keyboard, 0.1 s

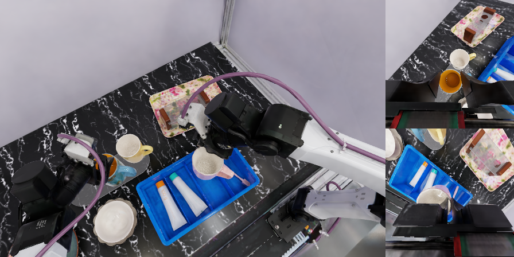R 46 551 196, -53 82 20, 36 0 93, 8. L -262 573 182, 22 44 87, 95 12 -30, 56. Camera 757, 0 91 42, 100 0 0

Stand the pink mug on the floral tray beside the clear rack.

R> r3 x8 L> d1 r1 s1
